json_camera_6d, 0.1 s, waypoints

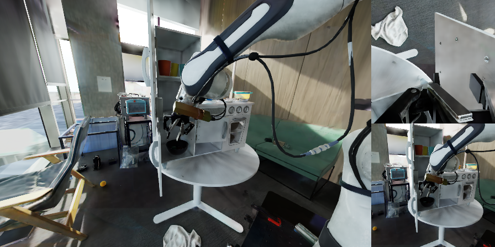R -57 62 530, -35 87 36, -92 -24 -31, 44. Camera 88, 3 -96 -28
{"arm": {"position": [-0.057, 0.062, 0.530], "rotation": [0.177, 0.436, -0.882, -0.921, -0.243, -0.305], "gripper": 0.044}}

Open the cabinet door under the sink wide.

{"arm": {"position": [0.003, 0.050, 0.552], "rotation": [0.188, 0.414, -0.891, -0.915, -0.256, -0.312], "gripper": 0.045}}
